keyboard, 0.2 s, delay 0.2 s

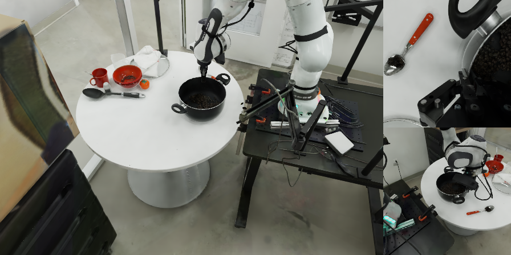R 58 1013 1202, 0 100 -1, -5 -1 -100, 4. Camera 1104, 0 76 65, 100 1 0

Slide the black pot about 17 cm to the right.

> r2 z39
